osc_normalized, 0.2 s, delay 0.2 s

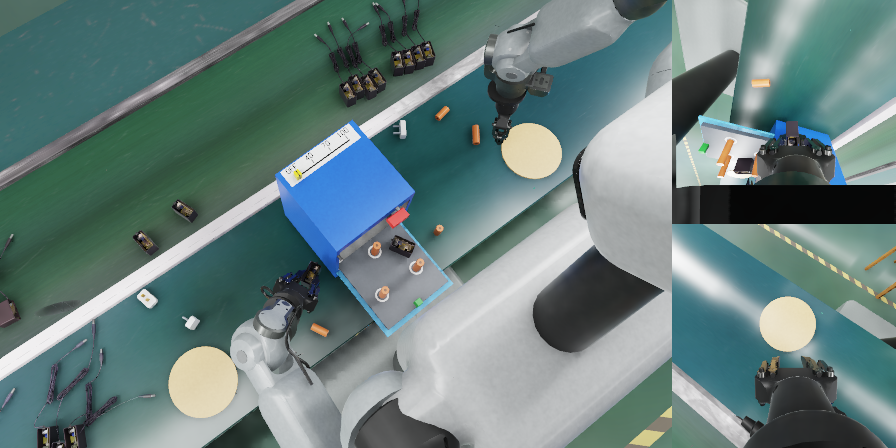R 323 -432 47, -17 -12 -98, -60 80 1, 48. L 297 147 88, 29 -53 -79, 89 46 2, 26. Camera 89 247 1242, 22 -18 -96, -58 -81 1

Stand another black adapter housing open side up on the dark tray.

[-0.003, 0.008, -0.005, 0.004, -0.004, -0.004, -0.08, -0.138, -0.073, 0.062, -0.003, 0.004, -0.088, 0.67]
